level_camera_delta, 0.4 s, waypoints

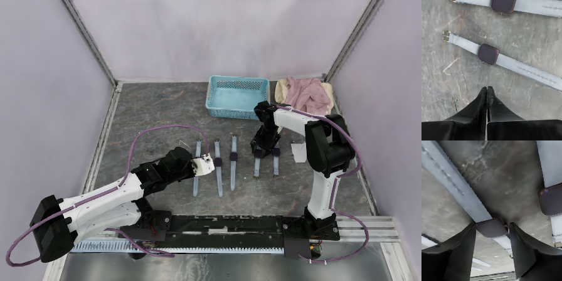R 194 856 430, 0 100 0, 82 0 -57, 43. L -106 776 332, 45 72 53, 27 45 -85, 3. Camera 869, -3 87 50, 100 3 0

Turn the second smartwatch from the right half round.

R497420493501500500492 L500500500500500500501
